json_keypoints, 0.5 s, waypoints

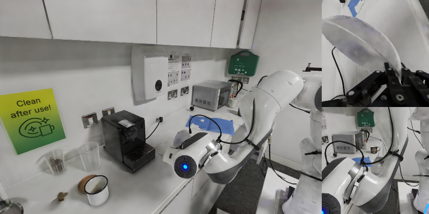R 514 240 78, 44 -69 -58, -70 14 -70, 12. Camera 187 778 602, 63 -69 -36, -74 -68 0
{"arm": {"points": [461.4, 322.7, 147.0, 525.6, 238.1, 88.8, 503.1, 242.6, 66.3]}}

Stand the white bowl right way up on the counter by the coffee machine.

{"arm": {"points": [465.5, 357.2, 158.4, 538.5, 297.6, 83.4, 527.6, 305.8, 68.9]}}
